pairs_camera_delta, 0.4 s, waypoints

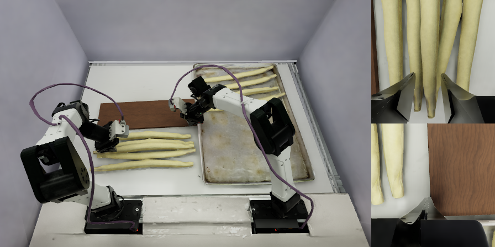R 17 -1 944, -56 43 71, -4 -87 49, 0. L -282 84 846, 56 33 76, 17 85 -49, 38. Camera 859, 1 -50 -87

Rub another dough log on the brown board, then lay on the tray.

R: position x=-28 y=+12 z=-71 rotation rx=-0.5 ry=-7.8 rz=+5.5 grip=+37 | L: position x=+0 y=-1 z=-1 rotation rx=-0.3 ry=+0.2 rz=+0.3 grip=-1
